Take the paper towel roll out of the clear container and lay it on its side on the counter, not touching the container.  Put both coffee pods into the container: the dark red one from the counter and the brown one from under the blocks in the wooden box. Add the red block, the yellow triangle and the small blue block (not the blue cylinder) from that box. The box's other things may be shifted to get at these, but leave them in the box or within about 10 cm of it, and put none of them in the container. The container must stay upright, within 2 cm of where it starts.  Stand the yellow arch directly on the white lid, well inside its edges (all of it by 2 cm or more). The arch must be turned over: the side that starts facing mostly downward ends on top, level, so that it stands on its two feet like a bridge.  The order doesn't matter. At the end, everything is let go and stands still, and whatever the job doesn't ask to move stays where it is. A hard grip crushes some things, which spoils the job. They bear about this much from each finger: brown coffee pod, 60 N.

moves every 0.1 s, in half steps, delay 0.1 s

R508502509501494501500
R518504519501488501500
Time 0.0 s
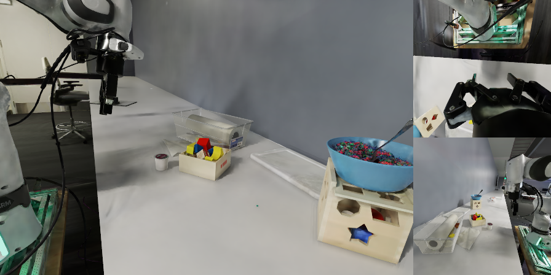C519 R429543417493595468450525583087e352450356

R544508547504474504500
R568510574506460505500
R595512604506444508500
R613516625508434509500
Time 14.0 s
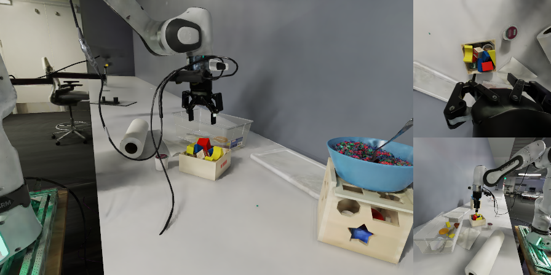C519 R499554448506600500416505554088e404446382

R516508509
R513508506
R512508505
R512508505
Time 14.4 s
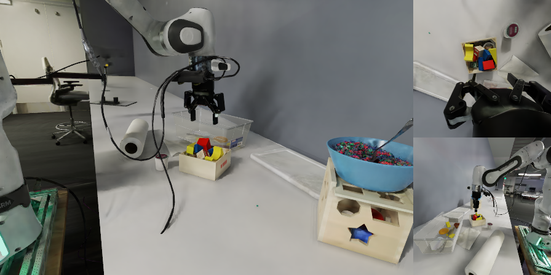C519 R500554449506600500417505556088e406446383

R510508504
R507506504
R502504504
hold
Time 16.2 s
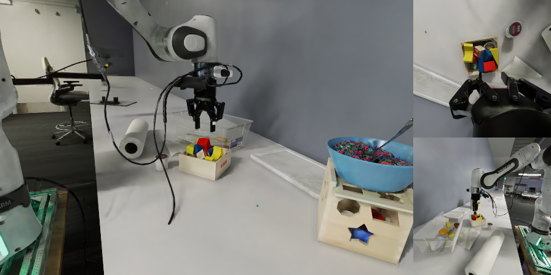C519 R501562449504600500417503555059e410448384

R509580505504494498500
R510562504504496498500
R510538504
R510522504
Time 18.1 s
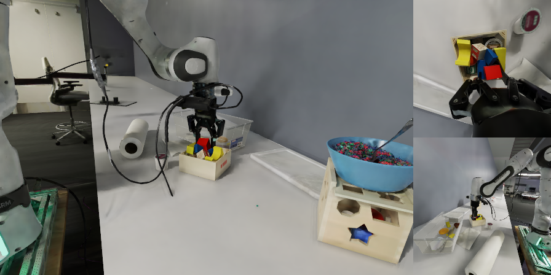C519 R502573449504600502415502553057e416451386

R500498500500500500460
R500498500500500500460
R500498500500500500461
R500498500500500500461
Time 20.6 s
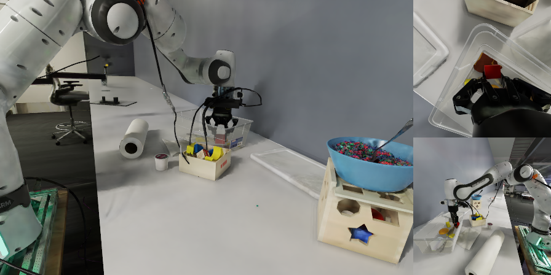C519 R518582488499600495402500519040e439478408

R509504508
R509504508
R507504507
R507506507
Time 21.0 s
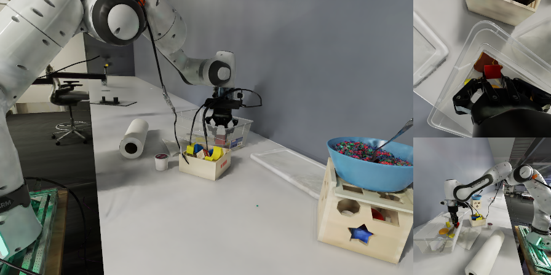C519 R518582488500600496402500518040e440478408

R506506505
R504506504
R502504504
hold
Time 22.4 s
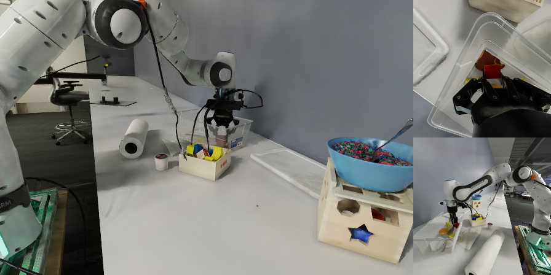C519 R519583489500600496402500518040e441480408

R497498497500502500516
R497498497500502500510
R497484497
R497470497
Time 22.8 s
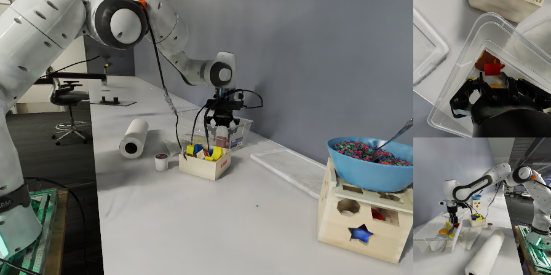C519 R519583489500600496402500518056e440479408

R497428492
R496390486
R490348472
R484324458
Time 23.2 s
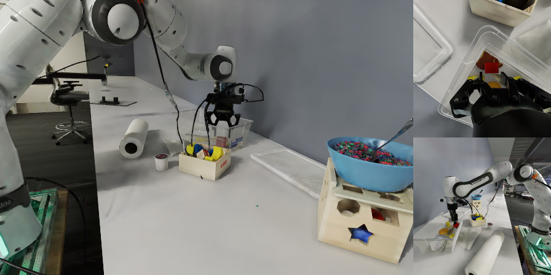C519 R520575488500600496402501519056e439476407

R458336427503500500500
R433358397
R403416365
R381462342
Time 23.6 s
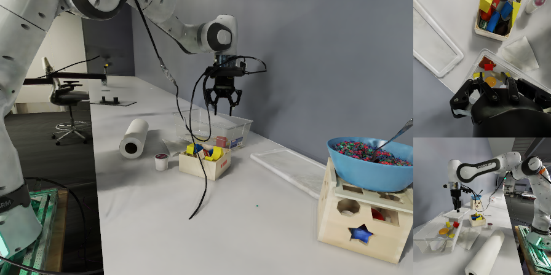C519 R516549477502600496402502520056e429463398

R374506341
R377532350504498498500
R391542373505500497500
R408542393507500495500
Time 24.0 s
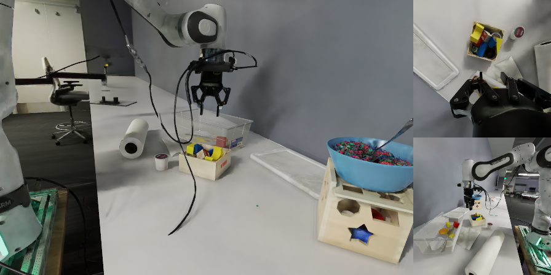C519 R501551457500600494402501519056e414450387

R432530423507500495500
R453518447507500495500
R473506470508500497500
R488498487508500497500
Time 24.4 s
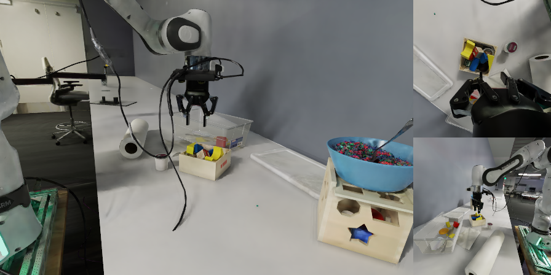C519 R492555447500600494402502519056e404446383

R497496495508500497500
R501494499508500497500
R503494500510500498500
R503494500510500498500
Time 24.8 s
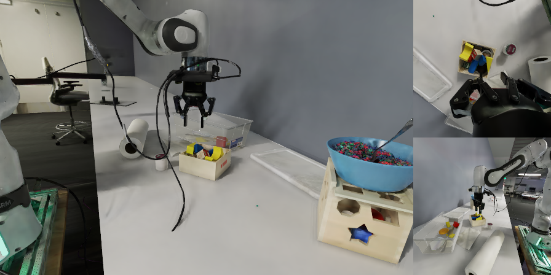C519 R492556447501600495402502520056e402445382

R501494499507498498500
R501496499
R499498501
hold
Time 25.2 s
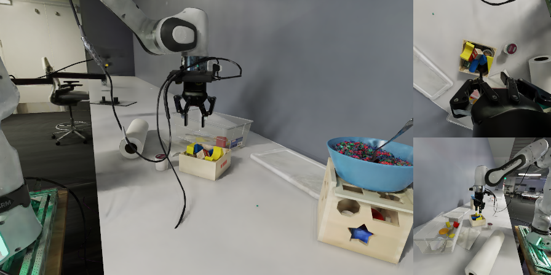C519 R492555446502600498402502519056e401445381

hold
hold
hold
R499514501501498501474
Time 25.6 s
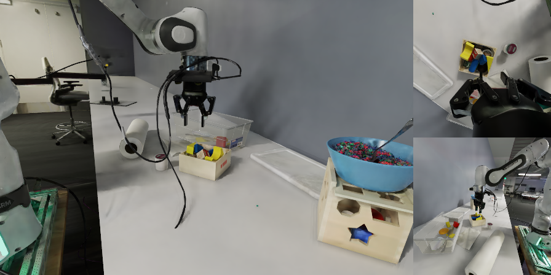C519 R492555446502600498402502519056e401445381

R500526500501496501474
R500548497503492503477
R501560496503492503486
R503564497503492503495
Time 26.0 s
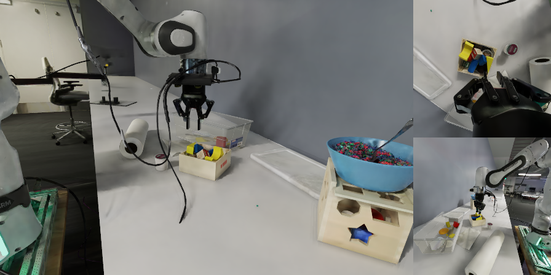C519 R491559446502600499401502516029e402445381

R506560500
R506552503
R507542504
R507534504
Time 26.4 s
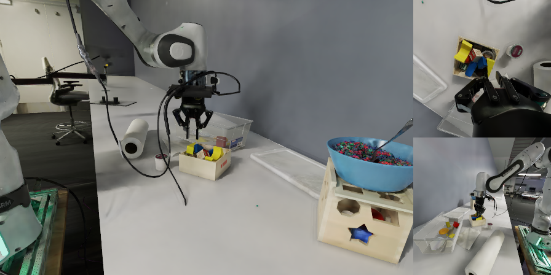C519 R491566445501600500401501514029e404446382

R509530502
R509526502
R509526502
R509526502
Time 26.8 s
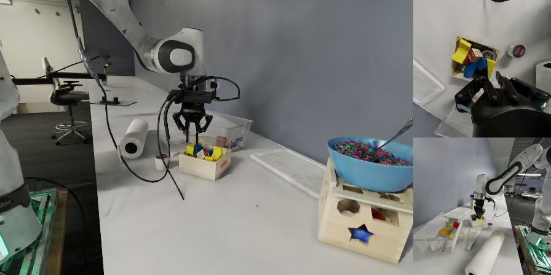C519 R491569446501600501401501514029e406446383

R508526500
R508522500
R508516500
R510512501
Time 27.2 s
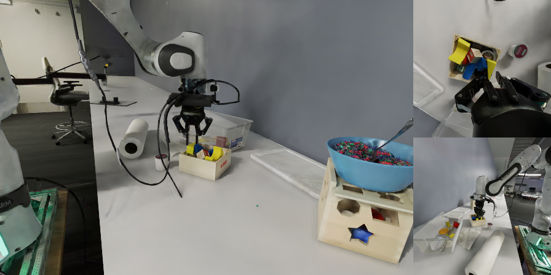C519 R491571446501600501401500514029e407447383

R510510501
R510508501
R510506501
R509502502
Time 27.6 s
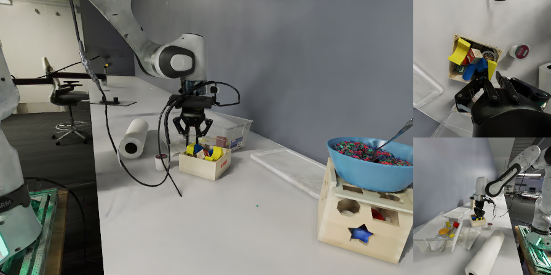C519 R491572445501600501401501513029e408447383

R507498504
R504496504
hold
hold
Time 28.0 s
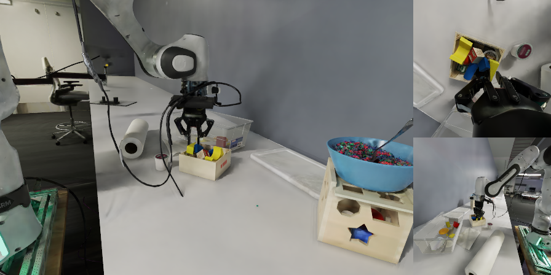C519 R492572446501600500401501513029e409447384

R496500499
R496500499
R494500497
R496500499
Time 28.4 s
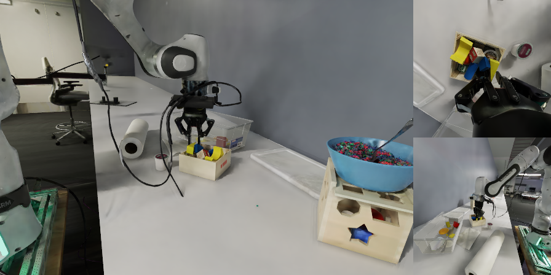C519 R492572446501600500401501514029e409447384

R496500499
R496500499
R496500499
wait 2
R499498499500500500471
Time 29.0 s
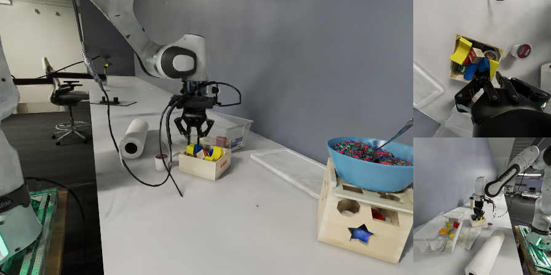C519 R492572446501600500401501514029e409447384

R499498499500500500471
R499498499500500500474
R500498500500500500483
R500498500500500500488
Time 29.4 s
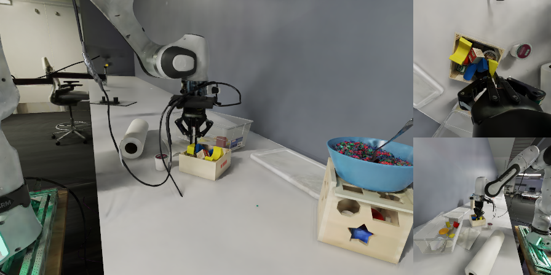C519 R492572446501600500401501514013e409447384

R500498500500500500488
R500498500500500500488
hold
hold
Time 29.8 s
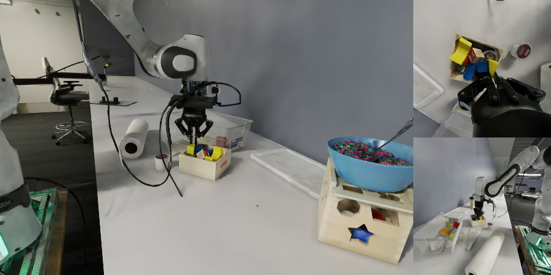C519 R492572446501600500401501514013e408447383

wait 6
R500486500
R500474500
R502446510500502500490
R505424521501506499490
R517408559504514498490
R528402592507522498490
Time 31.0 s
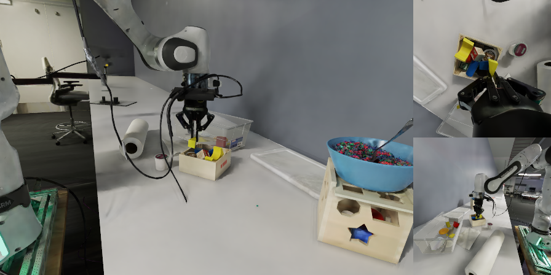C519 R493563448502600499401502516013e407447383

R537414627510528498490
R545430650511530499490
R552456667511532502490
R559478674510534501490
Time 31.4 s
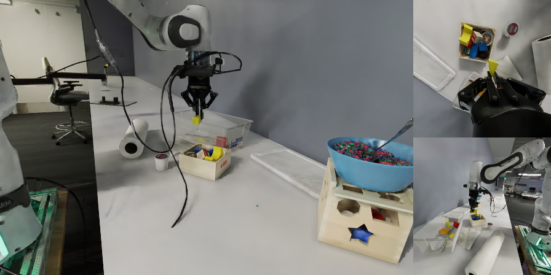C519 R497548466505600504405504530013e409449387

R565508679510534501490
R567528683510536501490
R562564676510536501490
R560592669510538501490
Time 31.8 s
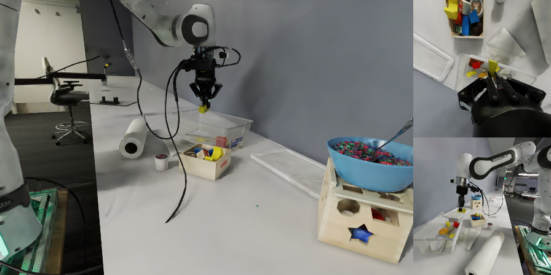C519 R503546491508599508412503547013e420457397

R556622650508536500490
R553640636508534500490
R549640616508530497490
R544632601508526497490
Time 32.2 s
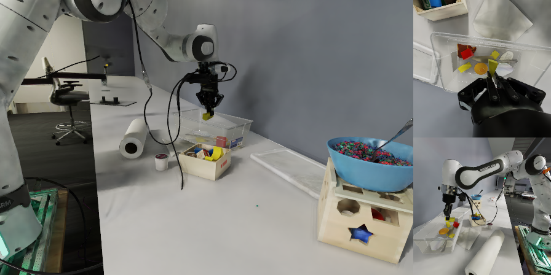C519 R507563509509599510421501562013e430470409

R538614574507518495490
R533600553505510494490
R526576534504504496490
R521558522
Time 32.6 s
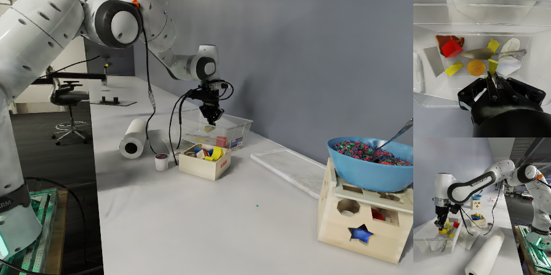C519 R510577517510599511426500568013e435480416

R516536515
R515524513
R512518511
R510518509
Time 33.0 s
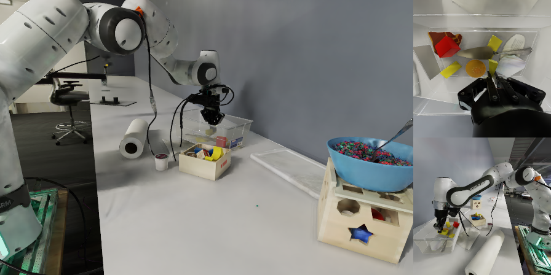C519 R511579518510599511427499568013e436483417

R510520509
R508520509
R508520509
R505514507
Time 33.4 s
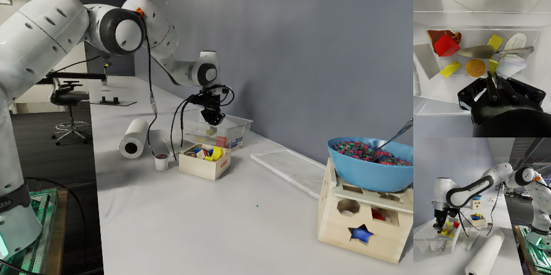C519 R512581519511599512426500568012e436484418

R503510503
R503504500
R503496500
R501494499
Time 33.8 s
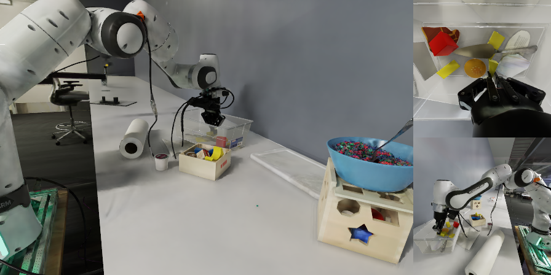C519 R512583519511599512426500568012e436485419

R499494499
R497496497
R497498497
R497498497
R497498497
R497498497
R497498497
R497498497500500500540
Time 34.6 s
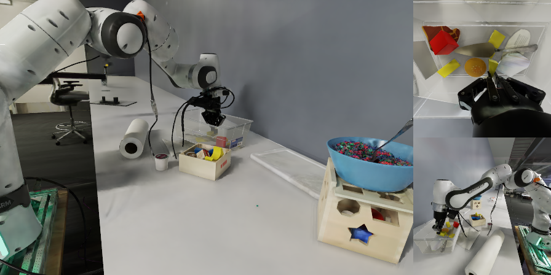C519 R513582519512599512426500568012e436485419

R497498497500500500540
R497498497500500500540
R497496497500500500531
R497486497500500500523
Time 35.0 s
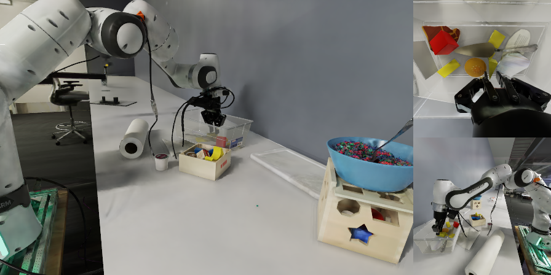C519 R513582519512599512426500568035e436485419

R497474497500500500515
R496446480499496501506
R492420464496490502500
R486400423493478505500
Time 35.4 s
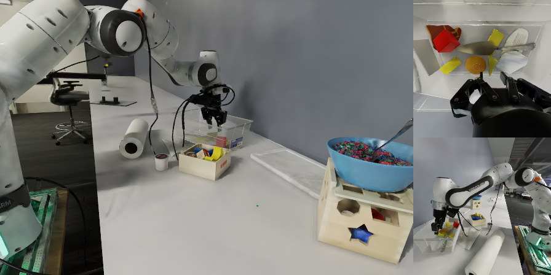C519 R513577519513598512426501567054e435482416

R480390388492466506500
R471398356489458509500
R461408336489454509500
R449430326491454510500
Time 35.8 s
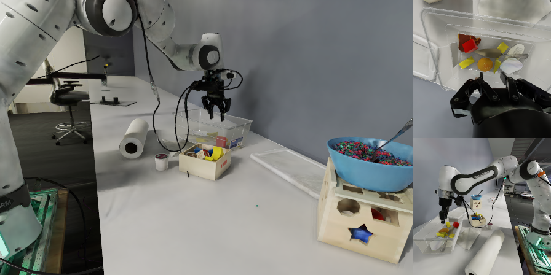C519 R514560503511599510416504553054e432470407

R439448319491454510500
R430470317491456510500
R428484317492458509500
R425498320492456509500
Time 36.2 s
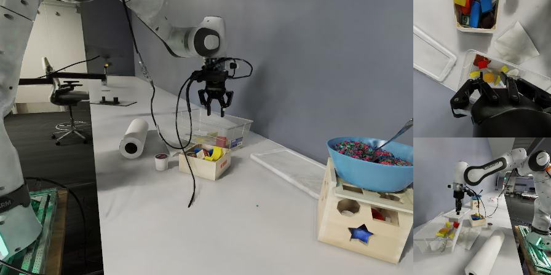C519 R511554481506600506407503536054e424458395

R425506323493450507500
R432510339495452506500
R440512355497456503500
R451512384499464501500
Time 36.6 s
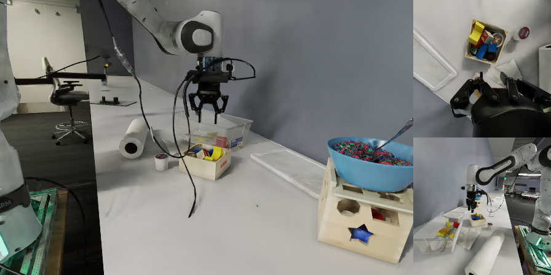C519 R502555455501600501401500514054e413449385

R459510407500470500500
R471506436503478500500
R479502460506484500500
R489498482506490500500
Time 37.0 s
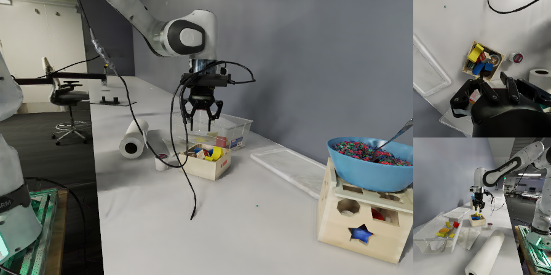C519 R496557440499600497400499500054e404446381

R496496496507494498500
R500496503507496498500
R502496507508498500500
R503496508508498500500
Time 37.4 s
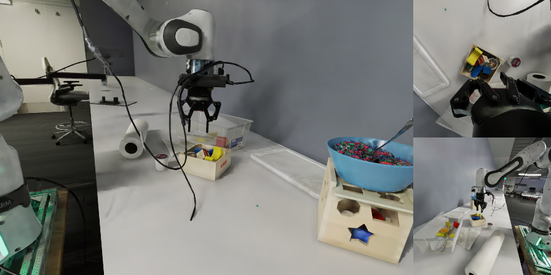C519 R495557438500600497400500498054e402445380

R503496508508498500500
R504496504
R503498503
hold
